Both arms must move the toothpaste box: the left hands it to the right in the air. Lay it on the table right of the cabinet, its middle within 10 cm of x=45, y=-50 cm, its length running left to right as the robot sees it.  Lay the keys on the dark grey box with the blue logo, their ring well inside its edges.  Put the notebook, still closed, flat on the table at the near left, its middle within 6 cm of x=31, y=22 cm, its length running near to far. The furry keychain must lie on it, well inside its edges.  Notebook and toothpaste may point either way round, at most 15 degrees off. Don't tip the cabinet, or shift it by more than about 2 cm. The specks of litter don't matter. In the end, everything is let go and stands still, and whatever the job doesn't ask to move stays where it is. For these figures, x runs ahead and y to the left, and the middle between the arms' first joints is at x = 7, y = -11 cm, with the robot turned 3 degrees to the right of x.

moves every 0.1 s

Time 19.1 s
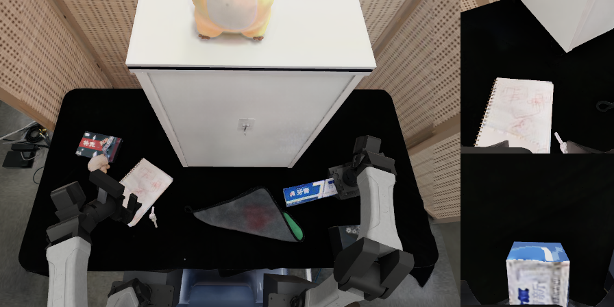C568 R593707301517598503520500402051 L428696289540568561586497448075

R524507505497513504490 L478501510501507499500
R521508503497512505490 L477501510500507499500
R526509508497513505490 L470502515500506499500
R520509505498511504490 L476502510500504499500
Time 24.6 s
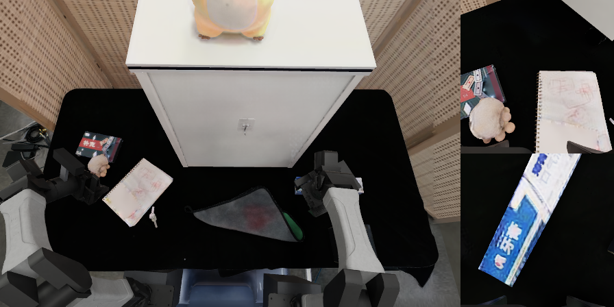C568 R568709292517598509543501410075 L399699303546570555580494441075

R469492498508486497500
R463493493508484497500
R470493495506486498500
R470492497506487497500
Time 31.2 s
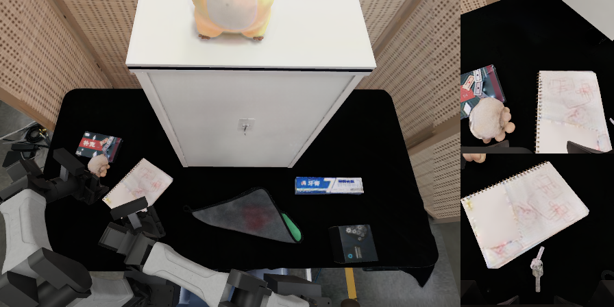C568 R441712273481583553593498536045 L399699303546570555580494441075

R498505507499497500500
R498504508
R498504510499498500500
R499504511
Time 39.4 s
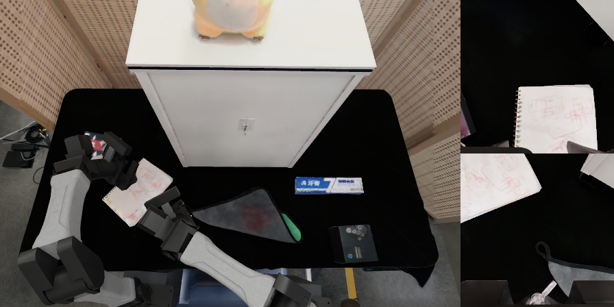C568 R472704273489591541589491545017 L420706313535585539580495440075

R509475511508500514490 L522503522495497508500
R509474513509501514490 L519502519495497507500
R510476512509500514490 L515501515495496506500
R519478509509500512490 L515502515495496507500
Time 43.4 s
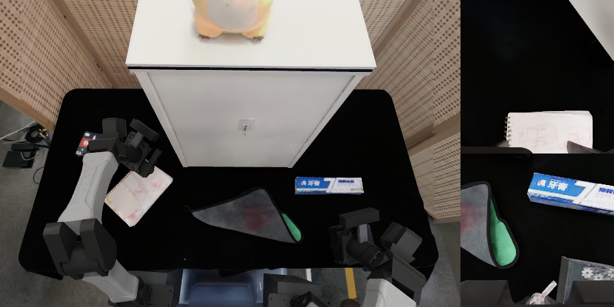C568 R581693258483588544598508520017 L431708321525592531582498442075

R546490513509508492490
R546491514509507491490
R547492515510507490490
R551494515509509490490
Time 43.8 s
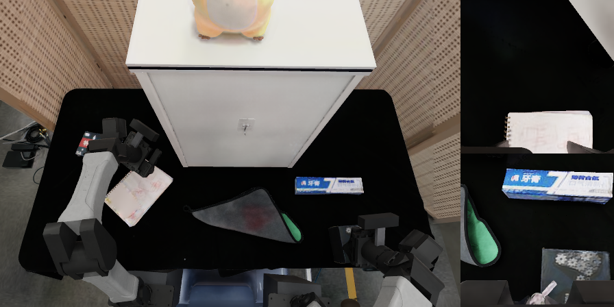C568 R592695256488589545599510507017 L431708321525592531582498442075

R542492517509506489490
R536495518509503488490
R533497518509502488490
R533501516509502489490
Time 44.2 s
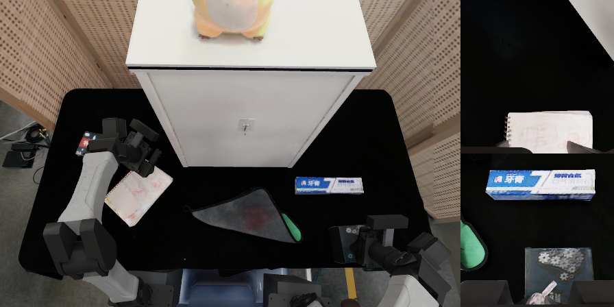C568 R597696256491588546600509502017 L431708321525592531582498442075

R529501515508502490490
R524503514507501490490
R521502515507500490490
R520503515507500490490
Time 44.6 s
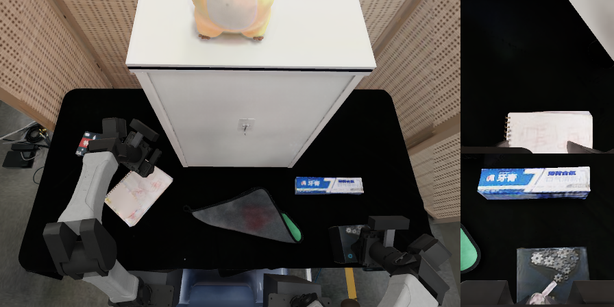C568 R599699256492588547600509500017 L431708321524592531582498442075

R520503515507500490490
R520503515507500490490
R520502515507500490490
R520499515507500490490
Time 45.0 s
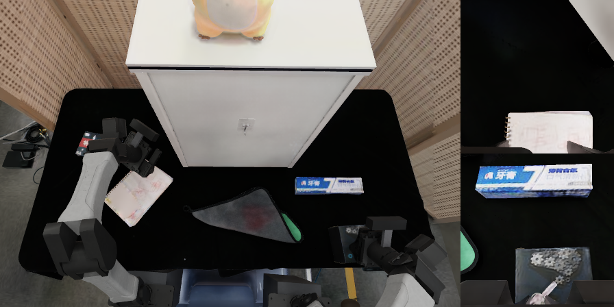C568 R599701256492588547600509501017 L431708321524592531582498442075

R520499514507500490490
R520499514506500490490
R520499514506500491490
R520498514506500491490
R520498514506500491490
R520498514506500491490
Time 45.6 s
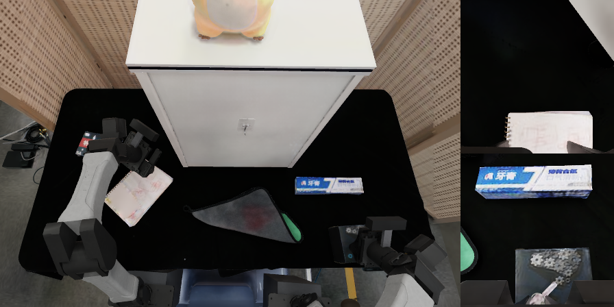C568 R599701256492587548600508501017 L431708321524592531582498442075

R520498513506500491490
R520498513506500491490
R520494512506500491490
R521489511506500491490
R521489511506500491490
R521489511505500491490
R520490511505500491490
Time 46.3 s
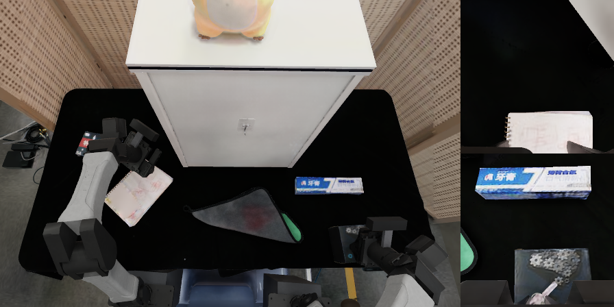C568 R599701257492587549600508501017 L431708321524592531582498442075

R520492511505500491490
R520494511505500491490
R520496511505500491490
R520497511505500491490
R520499511505500491490
R519499510505500491490
R519498510505500491490
R519498510505500491490
R519498510505500491490
R519498510505500491490
R519498510505500491490
R519498510505500491490
R519498510505500491490
R519491510504500491490
R519484510504500491490
R519481510504500491490
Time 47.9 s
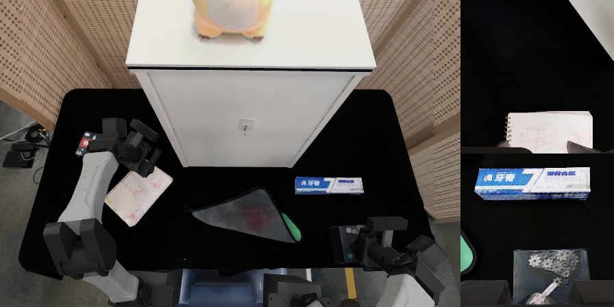C568 R600700257493587549600508501017 L431708321524592531582498442075

R519479510504500491490
R518482509504500492490
R516487508504500492490
R515491508504500493490
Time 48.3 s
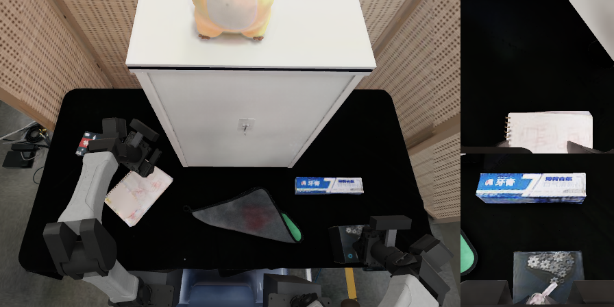C568 R600698257493587549600507501017 L431708321524592531582498442075

R516493508504500492490
R516495508504500492490
R516497508504500492490
R516499508504500492490
R516501508504500492490
R517500509504500492490
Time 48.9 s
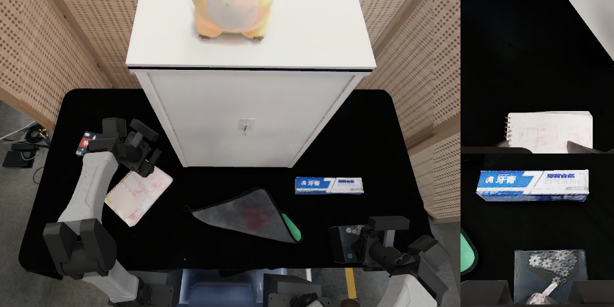C568 R600699257493587549600508501017 L431708321524592531582498442075

R518499510505500491490
R519499510505500491490
R518500510505500491490
R518498510505500491490
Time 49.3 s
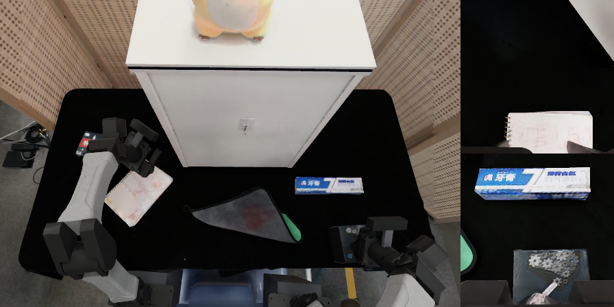C568 R600701257492587549600508501017 L431708321524592531582498442075

R518496510505500491490
R518495510505500491490
R518495510505501491490
R518495510505500491490
R518495510505500491490
R518495510504500492490
R515495508503501493490
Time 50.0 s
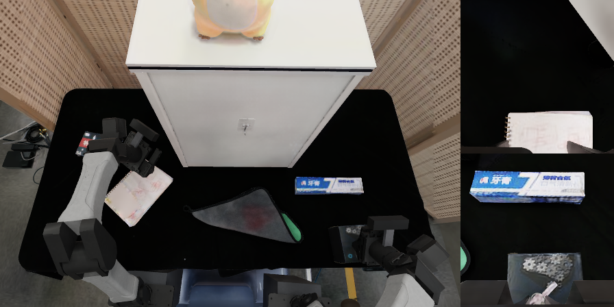C568 R602701258496586551600504502017 L431708321524592531582498442075

R511496505502501495490
R507497503502500497490
R503497502
R501498500
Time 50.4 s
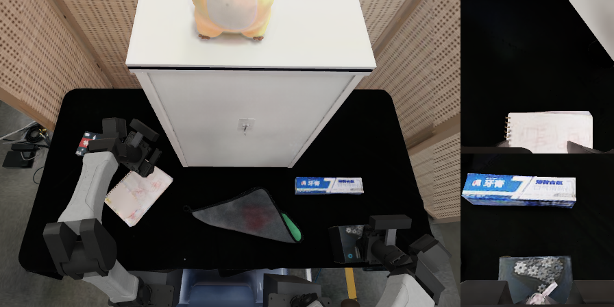C568 R604700259499585552600500501017 L431708321524592531582498442075

R499498500
R499498500
R499498501
R499498501
R499498501
R499499500
R498499500
R498500500
R498500500
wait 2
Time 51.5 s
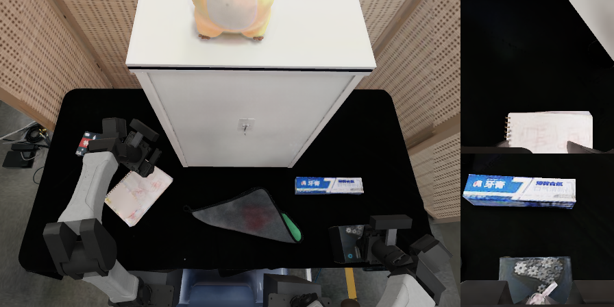C568 R604700259499585553600500502017 L431708321524592531582498442075

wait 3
R500500500500501500540 L501502502500500501490
R500500500500501500540 L502504505500499501490
R500500500500501500540 L502505506
R500500500500500500533 L503505507
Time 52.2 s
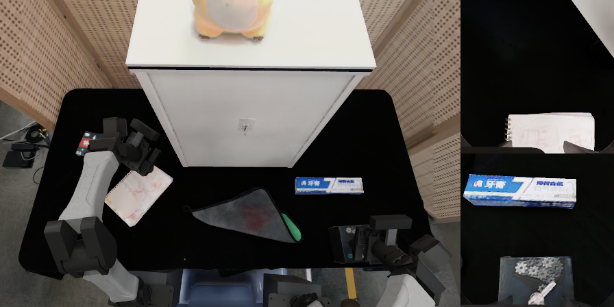C568 R604700259499585553600500502060 L431709322524592531582498443066

R500500500500500500514 L504505508
R500500500500500500509 L504503508
L504503509
L503504508
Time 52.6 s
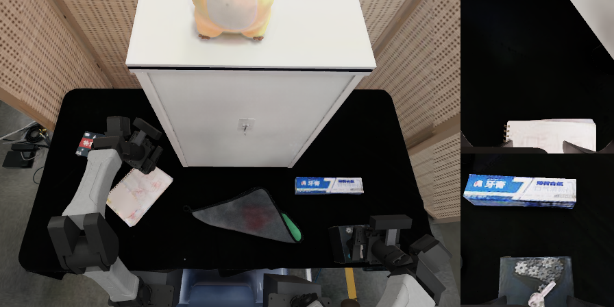C568 R604700259499585553600500502075 L432711324525592531582498443064

L503504508
L503505508
L503505508500498501500
L503504507
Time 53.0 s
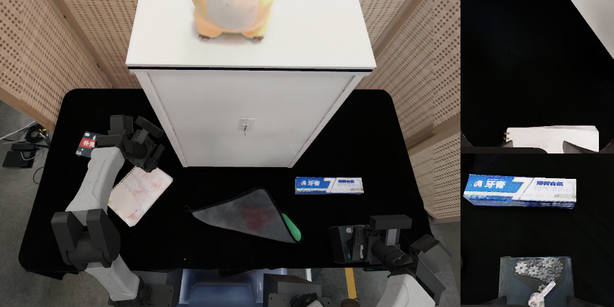C568 R604700259499585553600500502075 L433712326525592531582497443064

L503504507
L504504508
L503504508500498502500
L504504508
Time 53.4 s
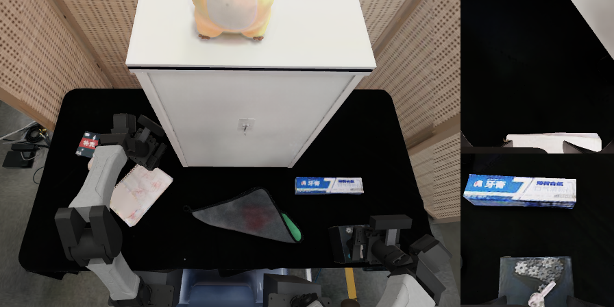C568 R604700259499585553600500502075 L435714328524592531582498444064

L504505507
L503504507
L503505507
L503505508
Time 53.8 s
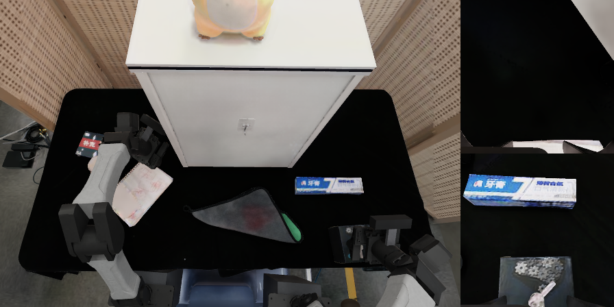C568 R604700259499585553600500502075 L436715329524592531583498444064

L503505508
L503505508499498502500
L503505507
L503505506
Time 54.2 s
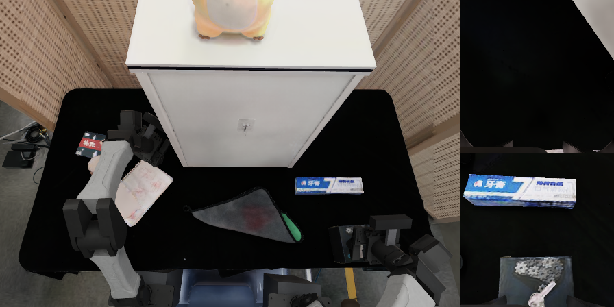C568 R604700259499585553600500502075 L437716332523592531583498444064

L503507503
L502508503
L502508503
L501509503
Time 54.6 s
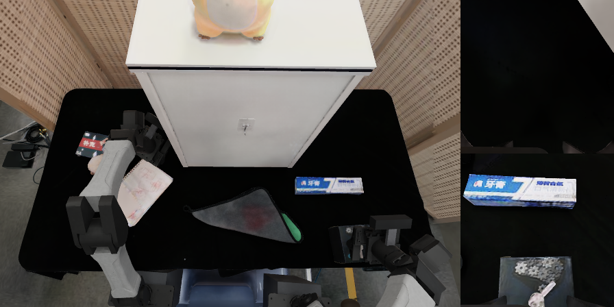C568 R604700259499585553600500502075 L437719332523593530583498445064

L501509503
L501509502
L500511500
L500514498
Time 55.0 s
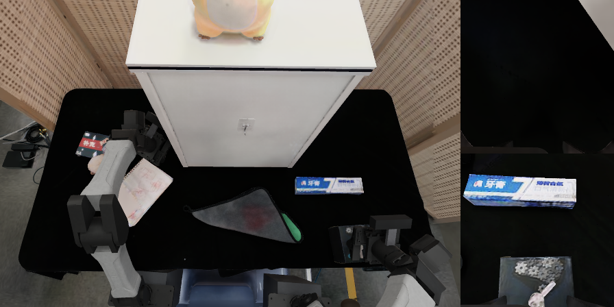C568 R604700259499585553600500502075 L437719334522592532583499445064

L501515496
L501518495
L500518494
L500517495
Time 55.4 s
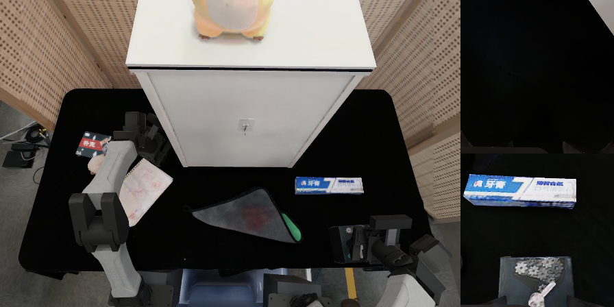C568 R604700259499585553600500502075 L437722334522592532583499445064

L500514495
L500500500500500500500
hold
L500499499
hold
R500486497 L500502499
R500472494 L500504499
R501460489 L499504498
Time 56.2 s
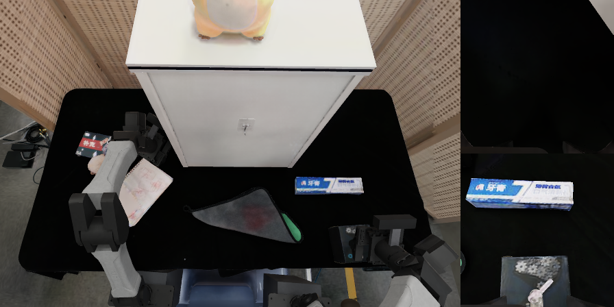C568 R605695259500585553600500501075 L437722334522592533584499445064

R499457484 L498504496
R494465481 L497504495499500501500
R490471477498498503500 L495505490498500501500
R488474475498498504500 L493505486497500502500
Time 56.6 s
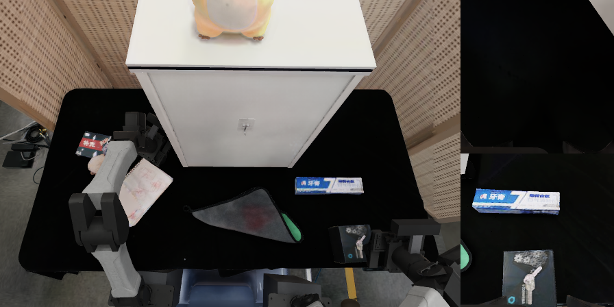C568 R607682255503584554600498499075 L437722334522592533584499445064

R489483481498498504500 L490505482496500502500
R490492488498497503500 L487505477494499503500
R490501495498496503500 L478506473492496503500
R493503497499497502500 L470506468491493504500
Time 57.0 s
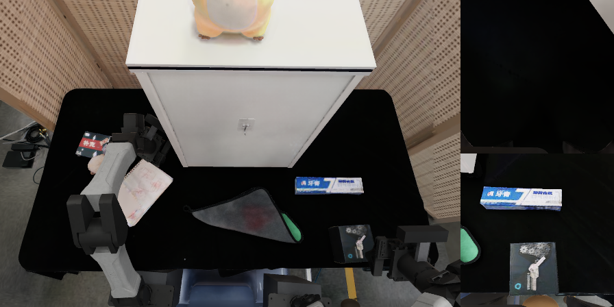C568 R606678251500585553600500500075 L436722334523591534584499445064

R496502498 L464505464490490505500
R497502499 L459505461490487505500
R498501499 L460505461490486504500
R498501499 L461505460490486504500
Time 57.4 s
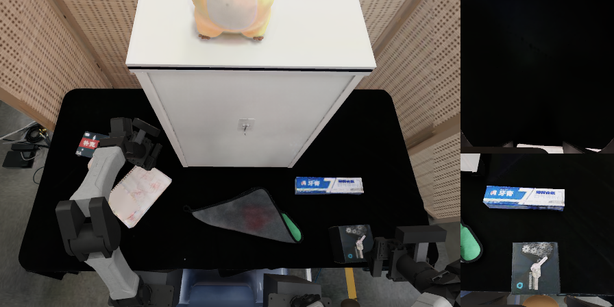C568 R605678251499585553600500502075 L428721329520592534588498453064

R499501499 L463505460491486504500
L464505459491486504500
L466505457491486504500
L467505456491486504500
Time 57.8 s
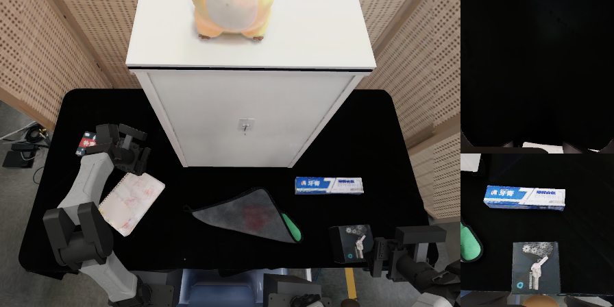C568 R605678251499585553600500502075 L419721323516593535593498464063

L470505454492486503500
L473506452492486503500
L475505451492486503500
L477505451492487503500
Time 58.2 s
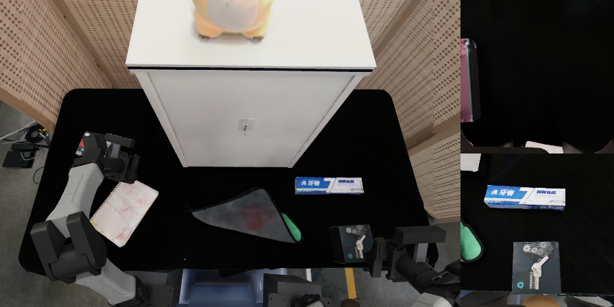C568 R605678251499585553600500502075 L412721315511593536597498474063

L479505451492487502500
L480505451492487502500
L482505451492487502500
L484505450492486501500
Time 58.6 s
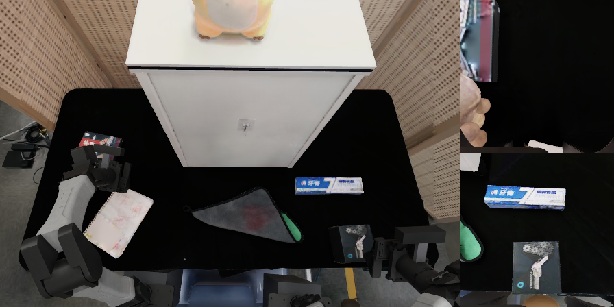C568 R605678251499585553600500502075 L407722307508593536599498483063

L485505450491486501500
L486505449491486501500
L491499461491490501500
L495493472491493501500
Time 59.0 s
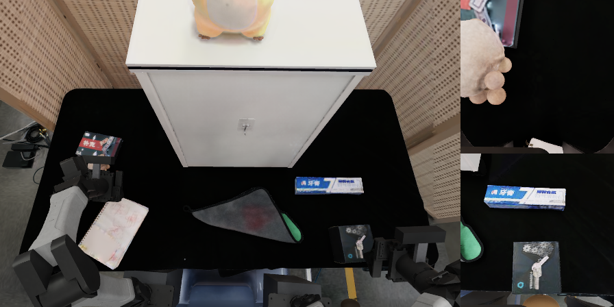C568 R605678251499585553600500502075 L403722299504594535600498495063

L498479485492496500500
L498466491494497500500
L492460505497497498500
L487462513499497496500
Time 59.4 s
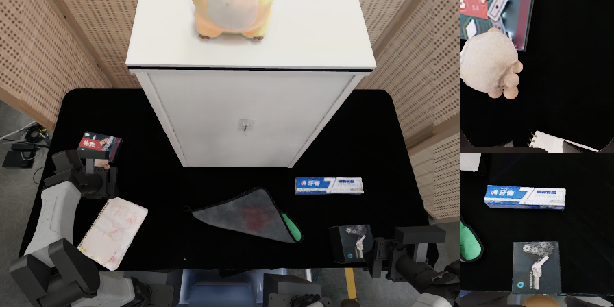C568 R605678251499585553600500502075 L400712300502595533600499497063

L487470513499497494500
L487480513497498491500
L489485512496499489500
L489486515497499488500
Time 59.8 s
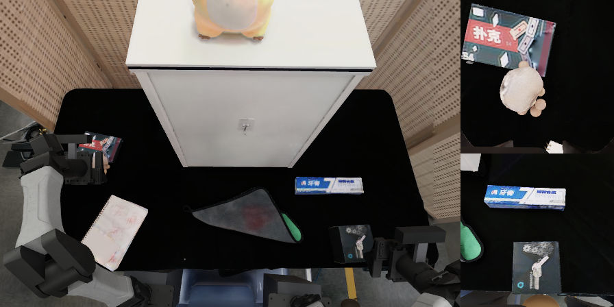C568 R605678251499585553600500502075 L393703310505593535600494501063

L489484516498500489500
L492484513499500489500
L495487510498501490500
L498490505498501491500
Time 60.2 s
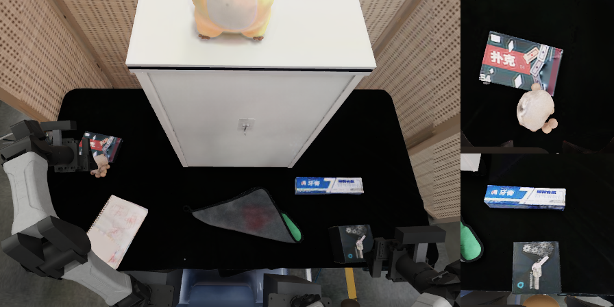C568 R605678251499585553600500502075 L387698318511592538599487502063

L501495499497501492500
L502497497497501493500
L501497497497501494500
L499497500497501495500
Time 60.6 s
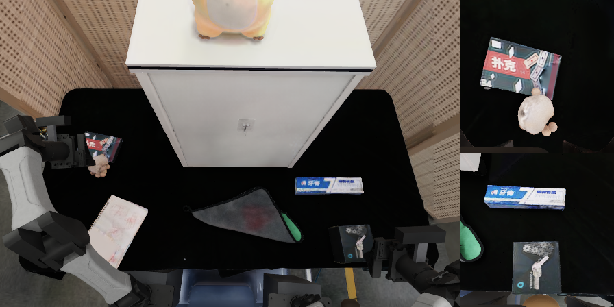C568 R605678251499585553600500502075 L386696320515591538599483502063

L499497500498501495500
L499497499498501495500
L500498498498500495500
L499498499498500496500
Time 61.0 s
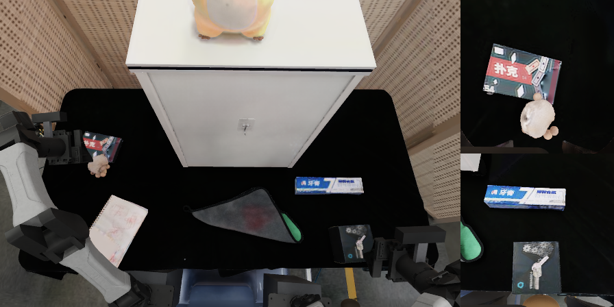C568 R605678251499585553600500502075 L385694322517591539598481501063

L500499497498500496500
L502500496498501497500
L503502494497501497500
L502502494497500497500
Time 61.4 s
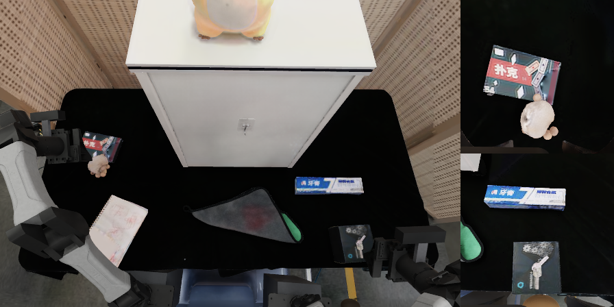C568 R605678251499585553600500502075 L384693323518590539598480501063

L501502495498500498500
L501502495
L501502495
L501502496
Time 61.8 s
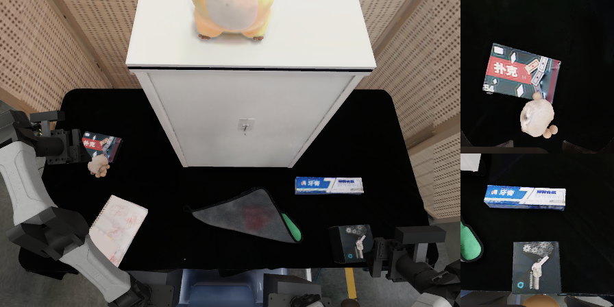C568 R605678251499585553600500502075 L384693322519591538598479502063

L501502497
L502502498
L501502499
hold
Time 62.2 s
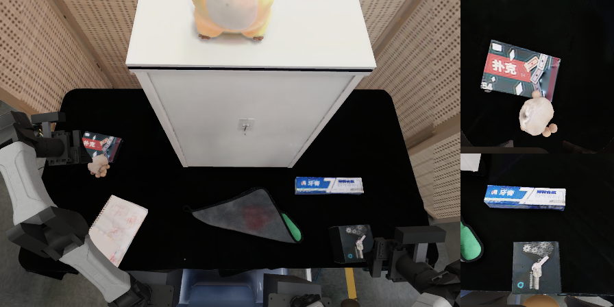C568 R605678251499585553600500502075 L385694321520591537597478502063

hold
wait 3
L503513502500500500511
L505526503499501501511
L506532506499500501505
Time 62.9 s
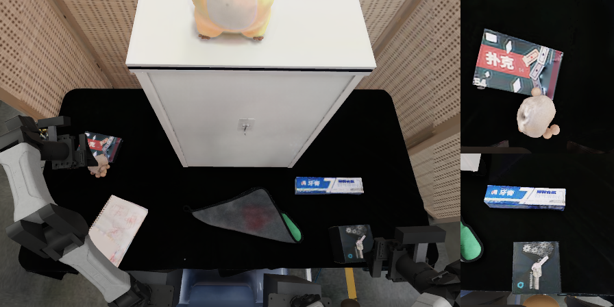C568 R605678251499585553600500502075 L386702319523592532597475503075

L503523513502500504500
L499506518506500506500
L499505519506500506500
L499506516505499505500
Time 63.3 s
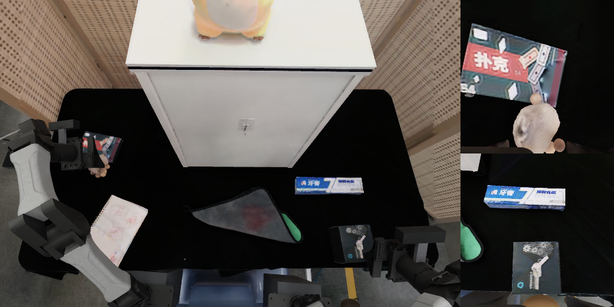C568 R605678251499585553600500502075 L387708322523592533597475501074

L499508513503498504500
L499504511503498504500
L499503511502498503500
L500505510502499503500
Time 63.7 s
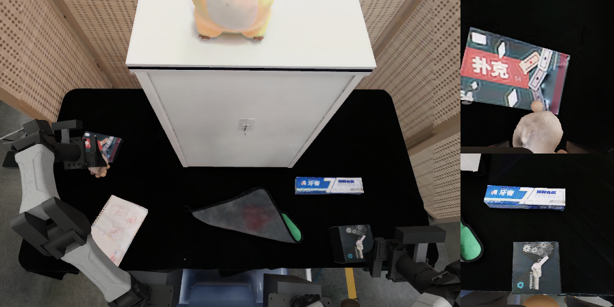C568 R605678251499585553600500502075 L388711324522591534597476501074

L500506509501499503500
L501508508
L501510508
L501512508
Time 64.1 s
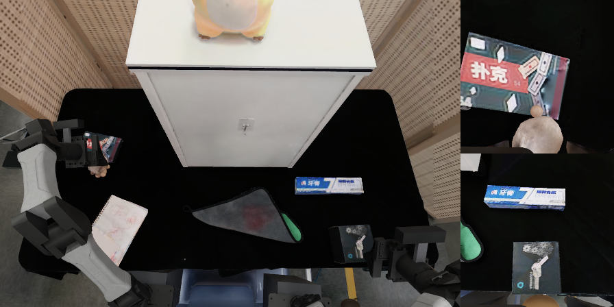C568 R605678251499585553600500502075 L388711325521591536597477500074

L501511506
L500510504
L500508503
L500507503
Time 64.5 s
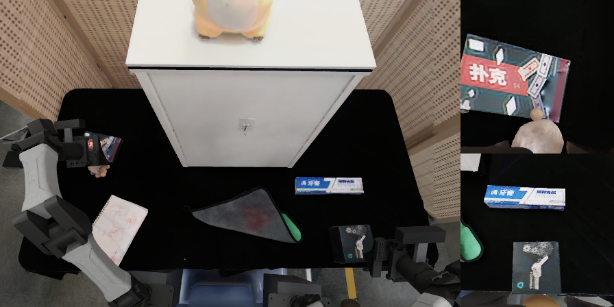C568 R605678251499585553600500502075 L388712326521591536597478500074

L500507503
L500507503
L500506502
L500504501
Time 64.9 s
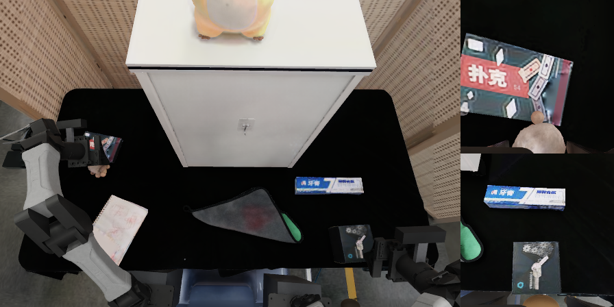C568 R605678251499585553600500502075 L388714326520591535598478501074

hold
hold
hold
hold
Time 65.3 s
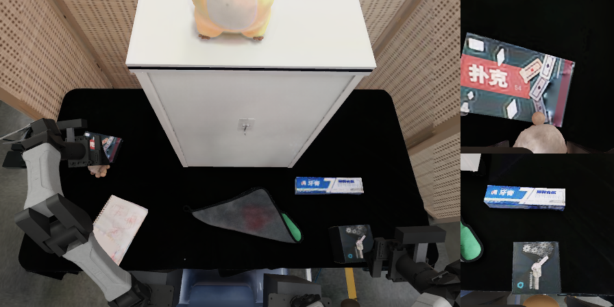C568 R605678251499585553600500502075 L388714326519592535598479502074

L500499500500500500460
L500499500500500500460
L500499500500500500460
L500499500500500500460
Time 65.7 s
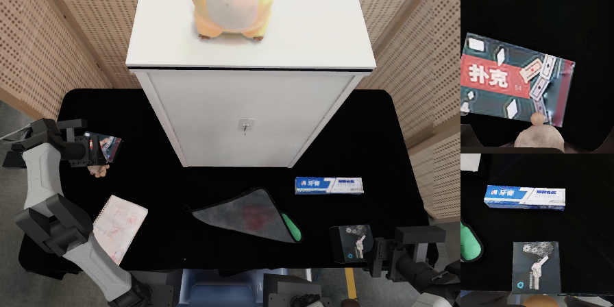C568 R605678251499585553600500502075 L388714326519592535598479502053

L500499500500500500460
L500499500500500500460
L501483500
L501466499
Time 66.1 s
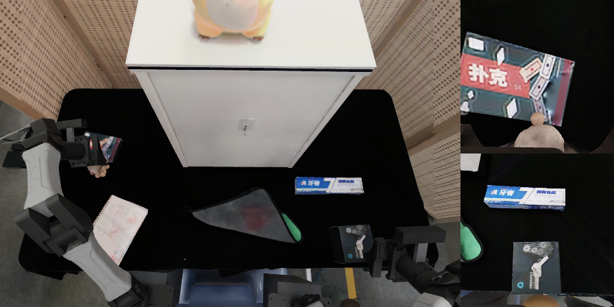C568 R605678251499585553600500502075 L388714326519592535598479502053

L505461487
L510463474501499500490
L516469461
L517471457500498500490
